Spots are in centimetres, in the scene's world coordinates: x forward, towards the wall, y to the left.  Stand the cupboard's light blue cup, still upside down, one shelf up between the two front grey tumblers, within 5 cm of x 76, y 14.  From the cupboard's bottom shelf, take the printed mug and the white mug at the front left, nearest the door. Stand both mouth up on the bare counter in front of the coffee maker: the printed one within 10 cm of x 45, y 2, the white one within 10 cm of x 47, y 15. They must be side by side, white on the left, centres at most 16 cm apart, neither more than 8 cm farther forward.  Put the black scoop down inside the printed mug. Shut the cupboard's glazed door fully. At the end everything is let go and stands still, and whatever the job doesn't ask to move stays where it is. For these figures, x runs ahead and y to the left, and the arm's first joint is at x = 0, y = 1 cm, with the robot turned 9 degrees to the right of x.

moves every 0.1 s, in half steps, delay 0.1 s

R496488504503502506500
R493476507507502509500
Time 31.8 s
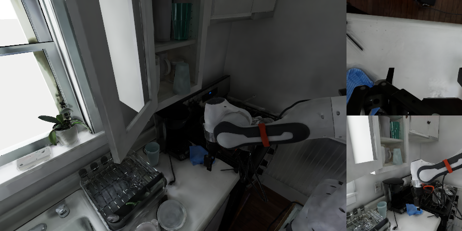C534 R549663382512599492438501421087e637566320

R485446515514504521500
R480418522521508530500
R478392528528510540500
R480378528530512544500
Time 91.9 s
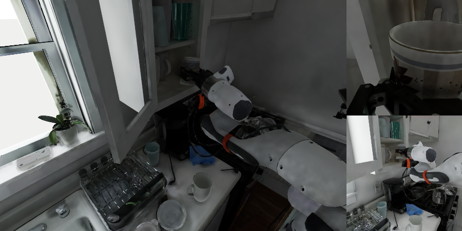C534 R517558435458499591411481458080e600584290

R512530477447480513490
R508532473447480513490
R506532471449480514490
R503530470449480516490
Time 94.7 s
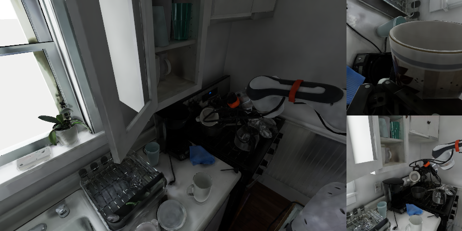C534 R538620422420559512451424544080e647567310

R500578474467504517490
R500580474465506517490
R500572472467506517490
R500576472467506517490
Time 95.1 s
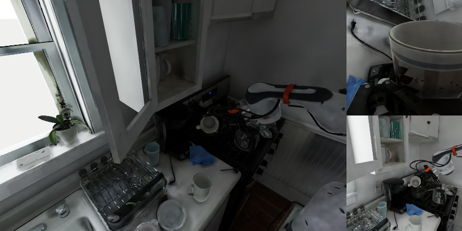C534 R540632420417555505457430558080e646567314

R499580470465508517490
R500572472467508517490
R499576470465510517490
R499578470465510517490
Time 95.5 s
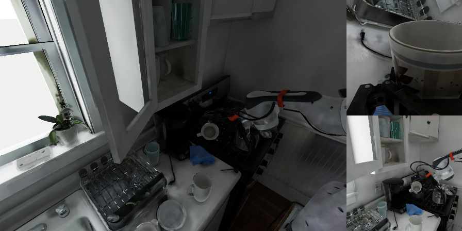C534 R542645418414550500464439571080e645566318

R497568470469510517490
R499572470467510517490
R499574468465512517490
R499564470469512517490
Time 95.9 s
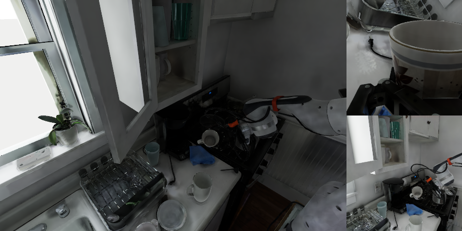C534 R543657415411545497472450582080e642566324

R499570468467514517490
R501574466466516519490
R499562468469514517490
R501568466467516517490
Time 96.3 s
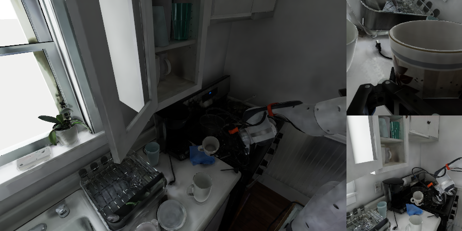C534 R545668412408538496481463591080e639566330

R501572464466518519490
R499558466471516517490
R501566464470518519490
R501570462468520521490
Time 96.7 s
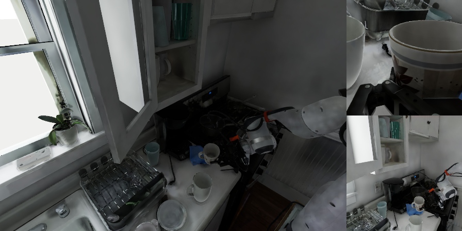C534 R546678409405531498490476597080e634567337

R501556466473516518490
R503562464473518516490
R503560466473518516490
R501552468475516516490
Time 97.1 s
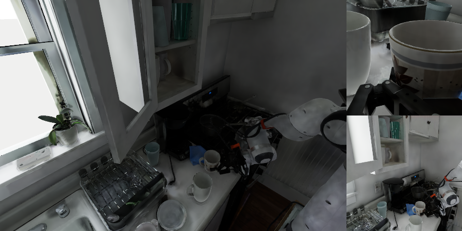C534 R546688405403524502500490600080e629569345

R502550472481514514490
R500542480487510511490
R501534484491508509490
R499528488495508506490
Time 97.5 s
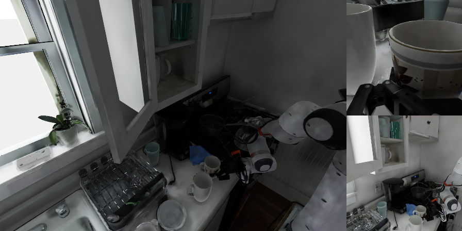C534 R547695402402520504504498600080e624572352

R499516492497506506490
R497512494498506504490
R498510496498504504490
R498512496498504504490
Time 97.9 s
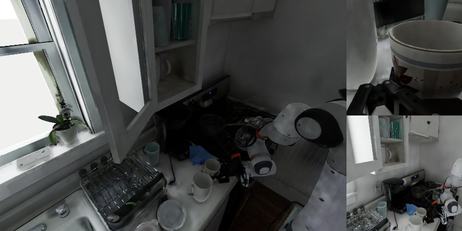C534 R547699401402519505505500600080e622573355

R496510496498504504490
R498510496498504504490
R498508496500504504490
R498504496
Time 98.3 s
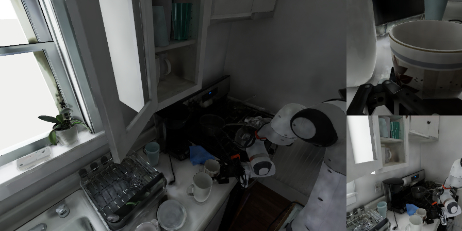C534 R547700401402519505505500600080e620575357

R499504494
R499504494
R501504494
R501504494
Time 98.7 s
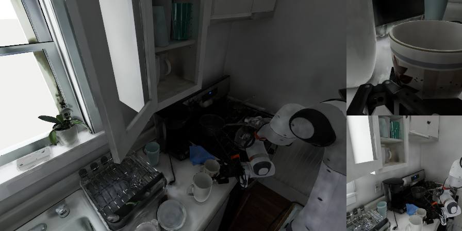C534 R547700402402518505505500600080e620575358

R501504492
R501504492498504500514
R501504490498502500507
R499504490498500498507
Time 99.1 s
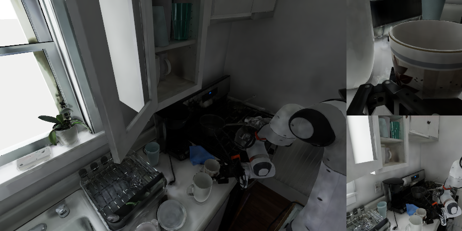C534 R547700402402517507508500600085e620575358

R499504490
R500502496
hold
hold
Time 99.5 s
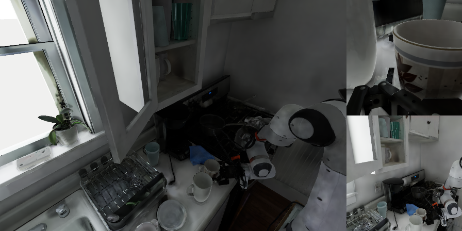C534 R547701401402517507507500600087e620575358

hold
hold
hold
hold
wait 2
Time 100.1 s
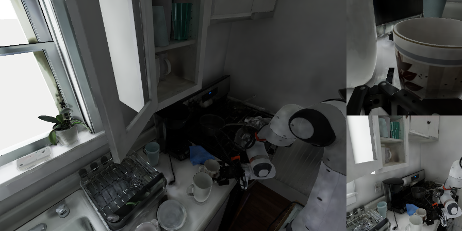C534 R547701401402518507507500600087e620575358

hold
hold
hold
R500496500
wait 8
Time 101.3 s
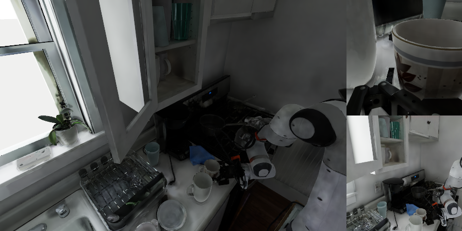C534 R547701401402518507507501600087e620575358

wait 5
R508498501
R514498501
R536490503
R557482505
R577478511499496492500
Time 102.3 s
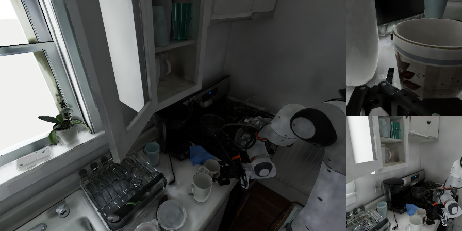C534 R550701400402519505505501600087e622574356

R590476518499490484500
R593476528499486470500
R589476536501484462500
R584472539502486454500
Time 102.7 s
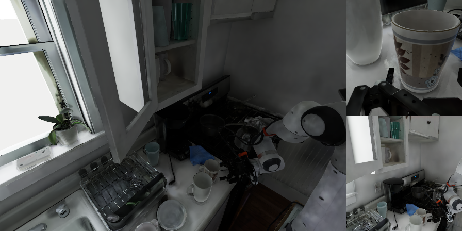C534 R564700402405532498498502600087e630571350

R578470537504490451500
R573468530504496449460
R570468524506498449460
R566470516504502449460
